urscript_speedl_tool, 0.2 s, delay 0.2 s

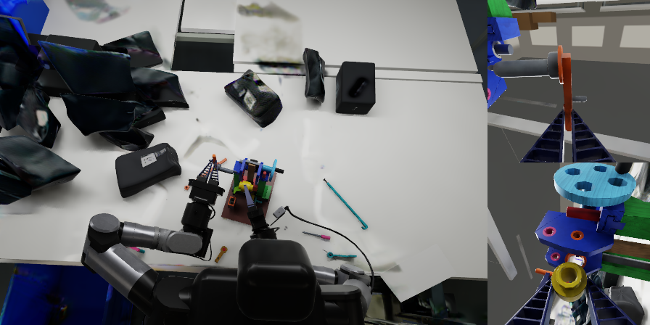R 28 1037 324, -26 -22 94, 7 97 24, 40. L -86 971 395, 27 -8 96, -96 0 27, 10. Camera 1298, 2 93 38, 100 -2 0

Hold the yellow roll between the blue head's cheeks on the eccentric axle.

speedl(in_tool([0.014, 0.008, 0.019, -0.02, -0.03, 0.05]), a=5) # right
rq_move(255) # right
speedl(in_tool([0.002, 0.004, 0.000, 0.00, 0.00, 0.00]), a=5) # left
rq_move(255) # left
